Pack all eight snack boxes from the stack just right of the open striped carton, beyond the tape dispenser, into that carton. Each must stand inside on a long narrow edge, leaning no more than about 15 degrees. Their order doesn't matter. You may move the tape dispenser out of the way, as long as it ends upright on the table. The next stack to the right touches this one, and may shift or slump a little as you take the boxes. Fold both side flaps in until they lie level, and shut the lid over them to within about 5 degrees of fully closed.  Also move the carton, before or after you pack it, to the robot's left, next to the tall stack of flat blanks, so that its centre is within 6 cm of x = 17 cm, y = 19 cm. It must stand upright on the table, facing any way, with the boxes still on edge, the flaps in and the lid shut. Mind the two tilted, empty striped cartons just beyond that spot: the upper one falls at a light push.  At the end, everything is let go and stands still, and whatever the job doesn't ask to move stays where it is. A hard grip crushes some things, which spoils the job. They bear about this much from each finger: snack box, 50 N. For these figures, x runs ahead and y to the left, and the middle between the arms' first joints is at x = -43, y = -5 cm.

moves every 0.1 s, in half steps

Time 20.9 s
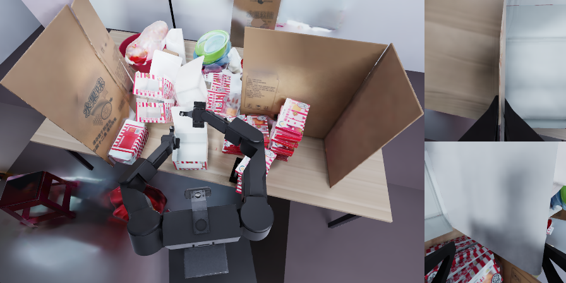C560 R477770451496579561509439579099e545722382 L433818424501596528600499498003e391760347

R509450471 L503518490e500498502
R535460490 L491510491e492492499
R559474498 L479504490496504502498
R572490502 L469498490
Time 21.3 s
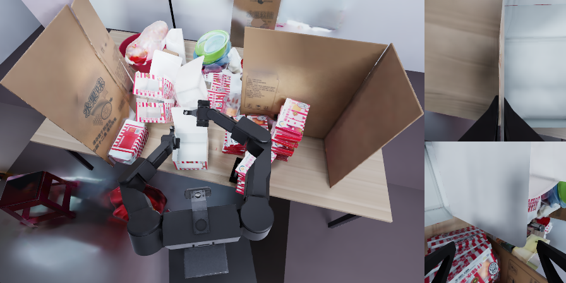C560 R485764450495579561508439579099e554720381 L433818424503596528600498497003e391759347

R572498500498496502492 L451498492
R563500495494492501492 L434498495498502504498
R559500497494494501485 L424498498
R564502499492490499485 L409498500500496504498
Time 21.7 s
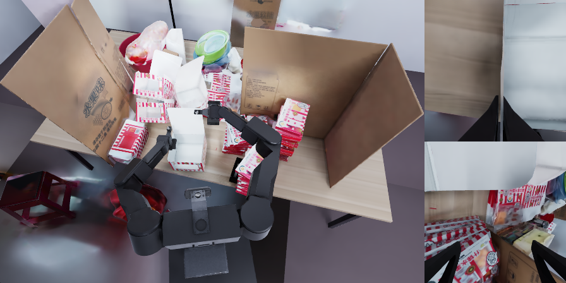C560 R497765450493582557504443582082e564719378 L428818423505596527600498491003e386757345

R569508494486484498485 L401498505500496504498
R563508499488490499485 L405498503497492506498
R574514506486492496485 L401496505497490506498
R577524498481484494485 L401498505500496504498
